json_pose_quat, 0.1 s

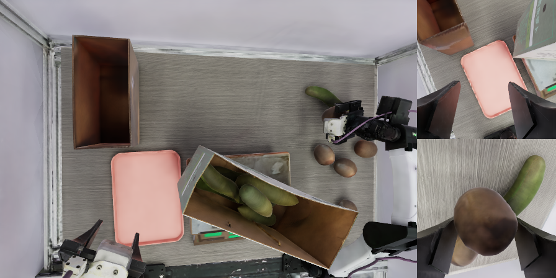R 522 -364 75, 27 33 -91, 93 15 33, 71. L 283 290 381, 71 -29 -64, -38 -93 0, 65. Camera 455 204 852, -1 -17 -99, 0 -99 17
{"right": {"position": [0.522, -0.364, 0.075], "rotation": [0.001, -0.616, -0.757, -0.218], "gripper": 0.071}, "left": {"position": [0.283, 0.290, 0.381], "rotation": [0.083, 0.888, -0.173, 0.419], "gripper": 0.065}}

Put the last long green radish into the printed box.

{"right": {"position": [0.520, -0.371, 0.131], "rotation": [-0.023, -0.610, -0.757, -0.233], "gripper": 0.030}, "left": {"position": [0.284, 0.290, 0.381], "rotation": [0.084, 0.888, -0.173, 0.418]}}
